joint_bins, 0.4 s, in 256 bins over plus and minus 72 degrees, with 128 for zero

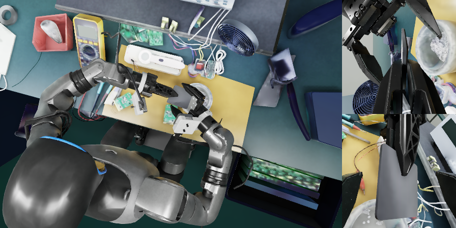R joints 9 -29 -5 -15 -1 -28 56, 209 -101 145, 47 82 -32, 80 -24 55, 81. L joints -50 36 -51 8 33 -46 -20, 213 -86 148, -9 -93 -35, -13 36 -92, 4. Camera 195 -161 865, -5 10 -99, 24 -96 -11

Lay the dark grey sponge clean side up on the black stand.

128 128 128 128 128 128 128 255 126 129 132 115 207 127 181 0
